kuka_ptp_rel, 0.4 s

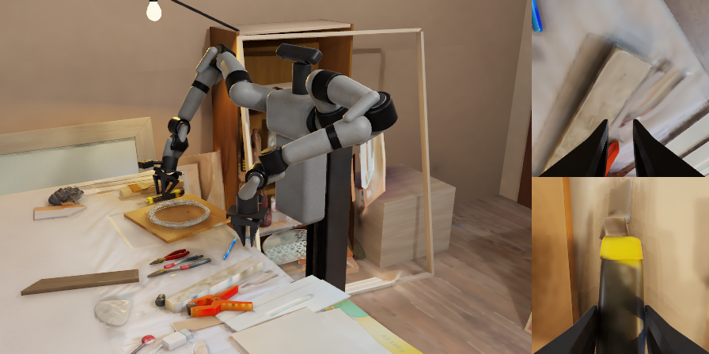R joints -20 114 -54 -124 90 13 -8, 327 -398 22, 40 19 -90, 3 -98 -19, 35. L joints -65 77 -76 -123 -22 -8 -67, 381 215 94, 0 1 -100, -67 74 1, 19. Torso joints 704. Base. Camera 1194 1408 805, -55 -76 -34, -81 59 0

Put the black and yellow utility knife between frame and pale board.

R: PTP_REL {A1 0.09, A2 -0.09, A3 0.00, A4 0.15, A5 -0.12, A6 -0.35, A7 0.05}
R: GRIP(50.2)
L: GRIP(20.2)
